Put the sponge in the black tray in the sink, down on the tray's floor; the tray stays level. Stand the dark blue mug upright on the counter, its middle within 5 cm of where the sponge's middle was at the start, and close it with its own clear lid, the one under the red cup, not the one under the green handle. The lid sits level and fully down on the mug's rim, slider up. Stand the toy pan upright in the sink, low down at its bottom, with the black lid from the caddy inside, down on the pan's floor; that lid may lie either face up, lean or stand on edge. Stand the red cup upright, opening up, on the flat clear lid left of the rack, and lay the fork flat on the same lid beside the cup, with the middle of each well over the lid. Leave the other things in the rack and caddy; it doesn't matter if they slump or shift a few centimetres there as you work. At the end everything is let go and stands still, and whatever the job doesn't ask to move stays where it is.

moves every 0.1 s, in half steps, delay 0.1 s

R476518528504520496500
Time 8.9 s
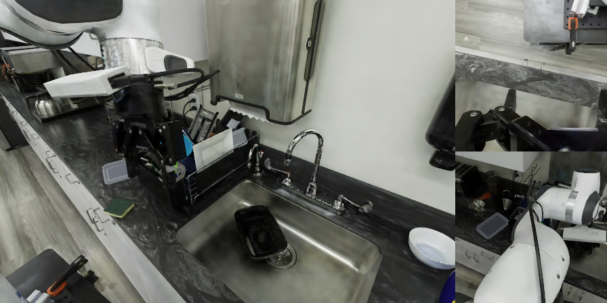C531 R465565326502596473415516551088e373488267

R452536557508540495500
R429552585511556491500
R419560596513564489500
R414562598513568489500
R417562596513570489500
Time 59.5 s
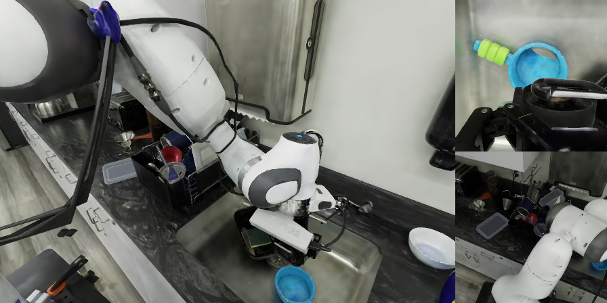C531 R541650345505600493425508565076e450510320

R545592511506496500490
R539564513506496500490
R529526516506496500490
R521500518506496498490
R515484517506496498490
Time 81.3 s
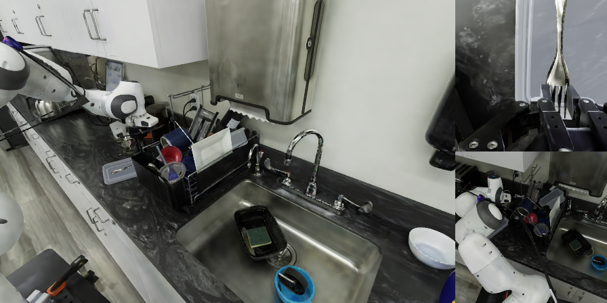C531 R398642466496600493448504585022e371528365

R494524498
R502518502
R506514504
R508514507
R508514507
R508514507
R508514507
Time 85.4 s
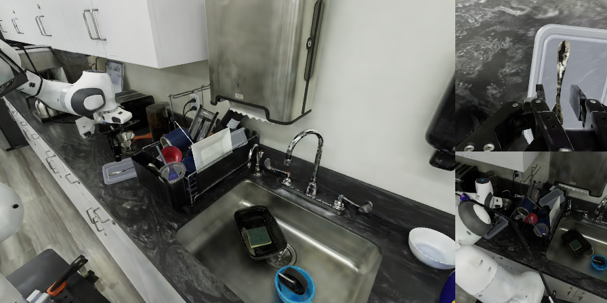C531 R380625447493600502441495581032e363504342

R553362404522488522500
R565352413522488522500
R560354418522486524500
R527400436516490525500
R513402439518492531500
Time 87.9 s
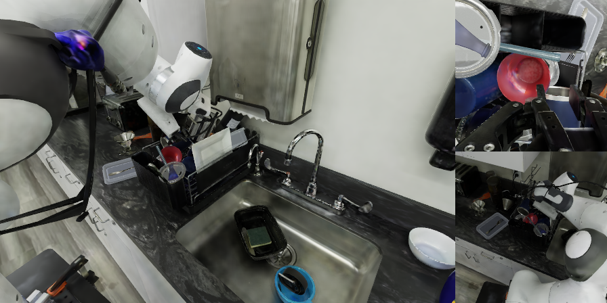C531 R444592423458584534433446551032e447501289

R506504502
R506504498
R506502496
R504502496
hold
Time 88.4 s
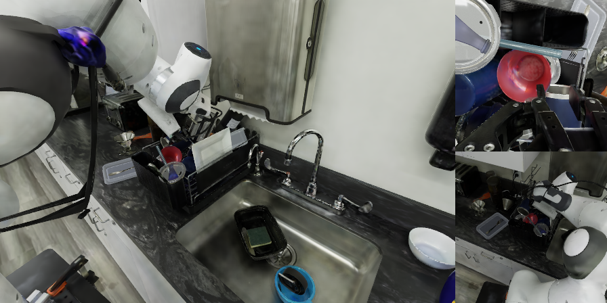C531 R445592424459585534432447551032e447501290

hold
hold
hold
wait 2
R485520507502498502500
R475540514504494504500
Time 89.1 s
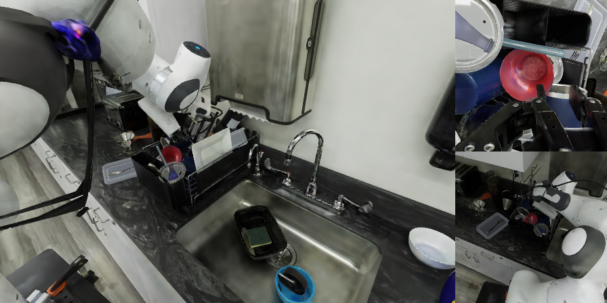C531 R446593423460585533432448551032e447500292

R466554520504494504500
R458560523504494504500
R456558523504496504500
R458554523504496506500
R467540518504498506500
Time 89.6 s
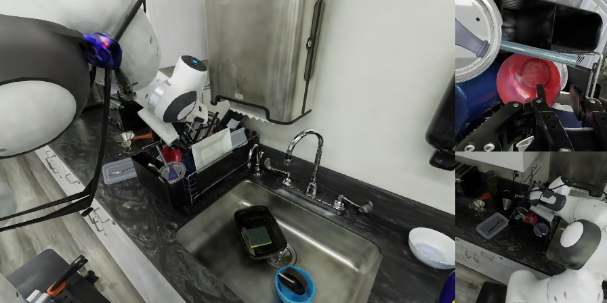C531 R442602427460585533430448549032e448502296

R473528512504498506500
R477516506504498506500
R482510505502498506500
R482508503502498506500
R482508503502498506500
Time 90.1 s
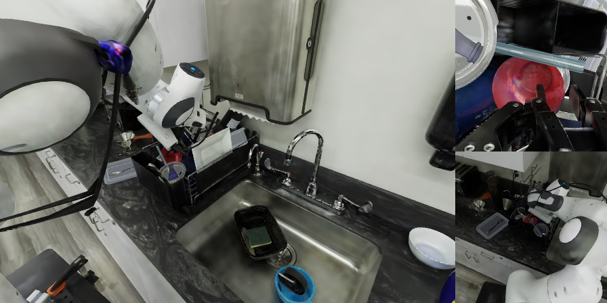C531 R440605428459585533430448549032e449503299

R482508503502498506500
R482508503
R488506501502498504468
R492504501502500502468
R498500502502500500470
R500500500500500500479
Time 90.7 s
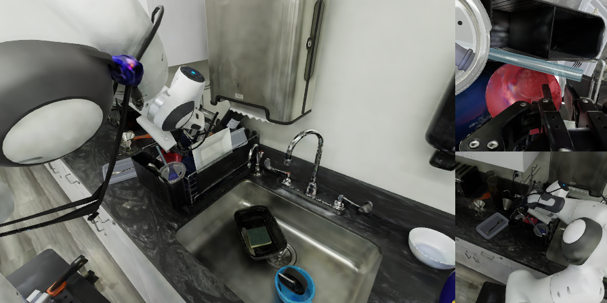C531 R438606428457584533431445548016e451505299

R502498498500500498489
R502498498498502498494
R502498498498502498495
R502498498498502498495
hold
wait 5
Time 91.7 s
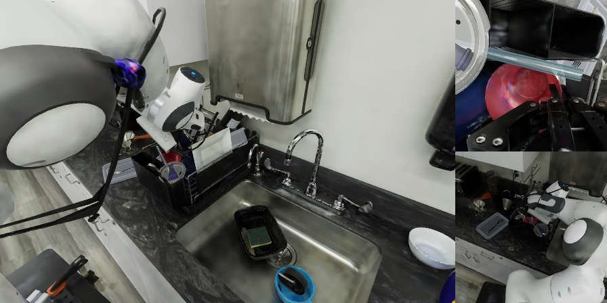C531 R438606429457584534431445548006e451505299

hold
hold
hold
hold
hold
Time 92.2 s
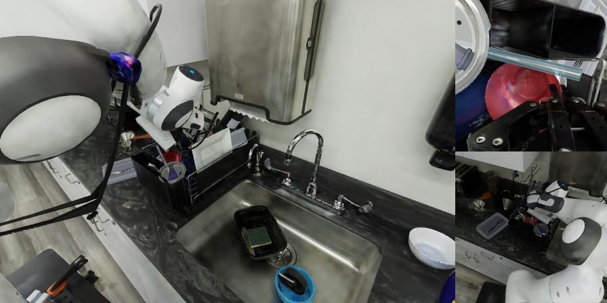C531 R438606428458584533431446548006e450504299

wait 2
R519488493484500501495
R539476489466500497495
R553452486456498493495
R561434489453496486495
R553390494468490476495
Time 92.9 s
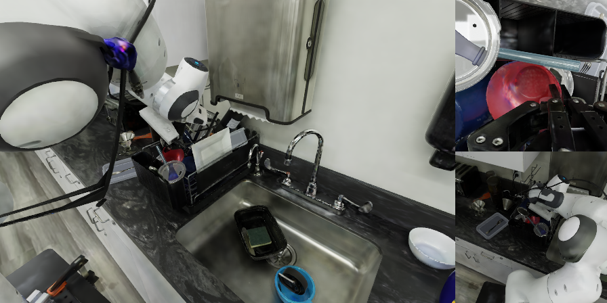C531 R443602426459589519430455556005e446501302

R540356495480486466495
R518346495491484461495
R499350492493484459495
R448404498491494465495
R407454509488504471495
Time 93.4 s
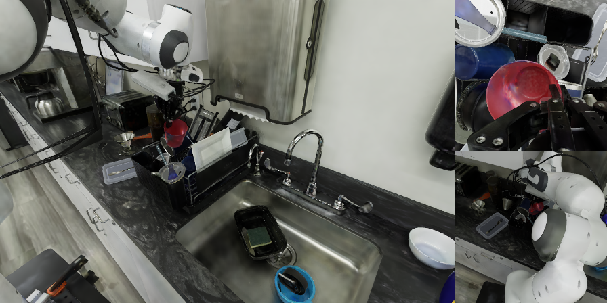C531 R445579428476596512419473553005e432492306

R374498521486514473495
R360520528486518475495
R356528541488518475495
R360528550492514475495
R371532561492502479495
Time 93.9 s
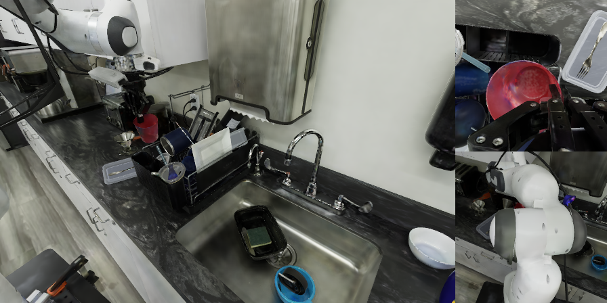C531 R418579433494600504420493560005e413485313

R383536567491490483495
R392552576486472493495
R396572580480460500495
R399594587471450506495
R401612591467444508495
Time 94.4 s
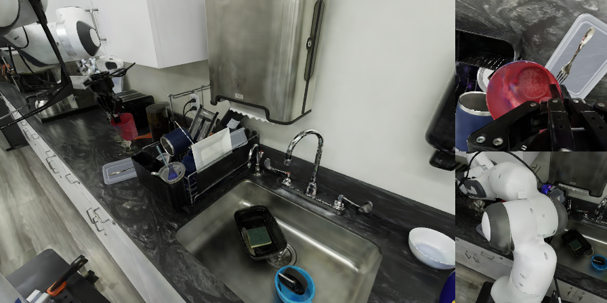C531 R393584443511599502413509549005e410490328

R399622593465438509495
R399628595463434507495
R403632591464434505495
R407638587464438503495
R435650567470454504495
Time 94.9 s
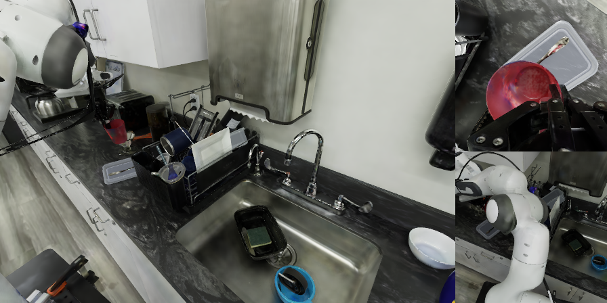C531 R374597459513599493402514513005e410509353

R462662549476470502495
R490650531480482502495
R505630518482488503495
R507596509484492503495
R506570502486492501495
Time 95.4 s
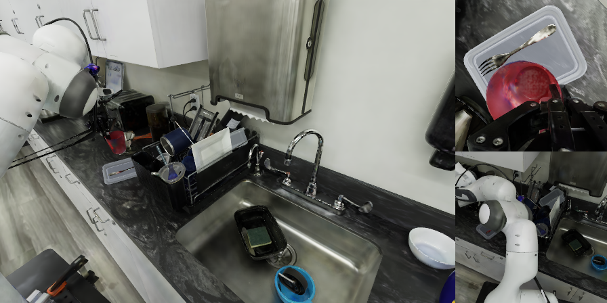C531 R366616468514598488401513498005e402526367

R504556496488492499495
R505552492488492497495
R505554488488492497495
R507556484486492497495
R505554488488494499495
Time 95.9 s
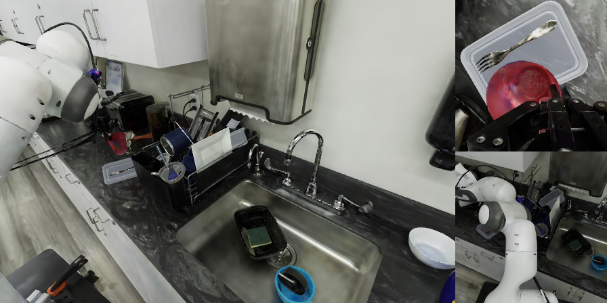C531 R366617469514598487401513497005e401529368

R503542492492496499495
R500524498
R500506500
R500492500
R500488500
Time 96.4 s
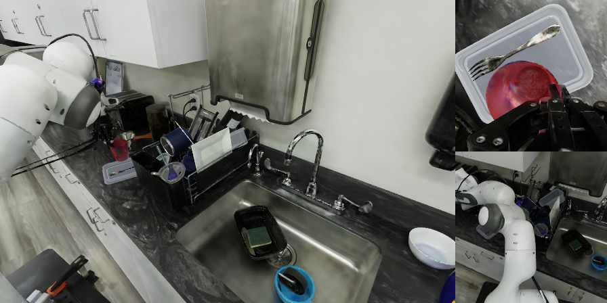C531 R366624468514598483401513494005e400533370

R500490498
R500494496
R500496494
R500496494
R500496494
R500496494
R500496494
R501498492
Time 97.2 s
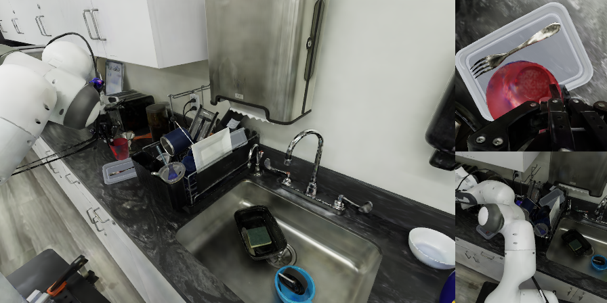C531 R367623468514598484401514494005e400533370

R500500494
R500502494
R502502496
R502502498
hold
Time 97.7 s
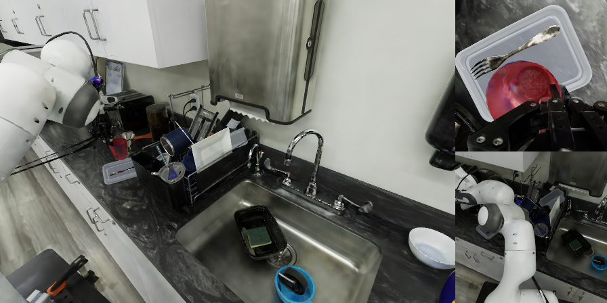C531 R366623467515597483401514493005e400532370

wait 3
R496500502
R496500502
R500524504498502498495
R504550506496502496495
R503556508
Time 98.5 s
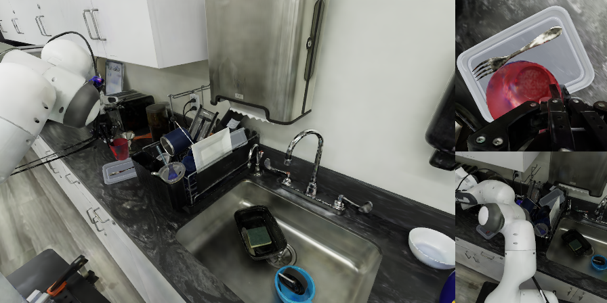C531 R368623467516597483401515493005e400533370

R499556510
R495546514
R493534517
R495522520
R495516520
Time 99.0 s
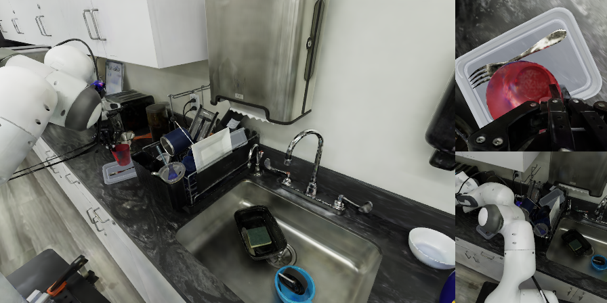C531 R368629466517597481401516493005e400535371

R495514520
R495514520
R495514520
R495514518
R497510516502500500527
R501506512502500500527
R505500510502500498526
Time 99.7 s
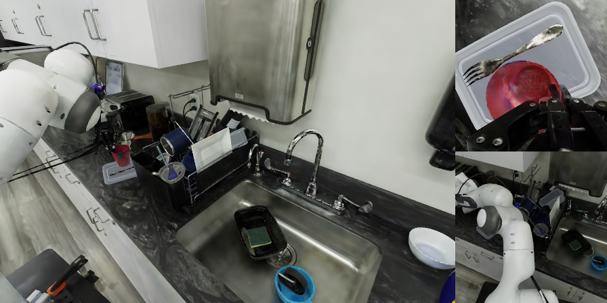C531 R367631467516597481401516494015e398537371

R506498504500500498517
R504498500500498498508
R502498498
R502498496
R502498494
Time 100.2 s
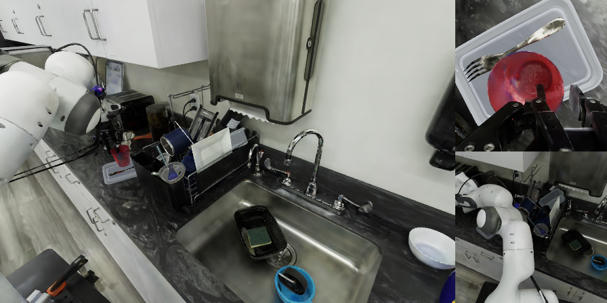C531 R367631469517597482401516494032e398538372

R502498494
R502498494
R502498494
R502498494
R502498494
R502498496
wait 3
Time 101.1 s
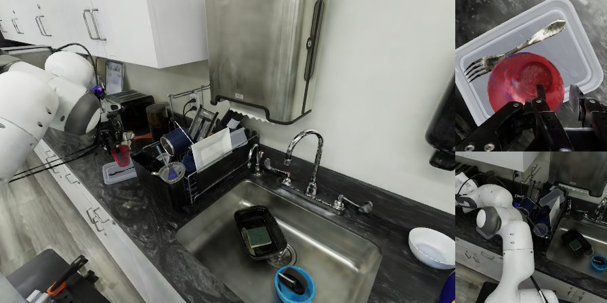C531 R367631468517597482402516493032e398537372

hold
R496462504502502500492
R493426508502502498492
R508392495515508487494
R522370478526514478500
R546368451536522469500
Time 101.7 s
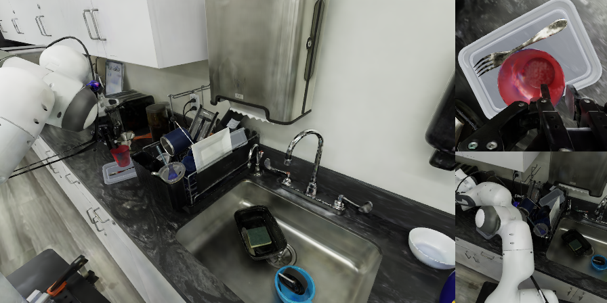C531 R368623469520597485402519495023e397533370

R569376431545526459500
R597398409549530456500
R614418394552530454500
R631438383552530454500
R640448376552530454500
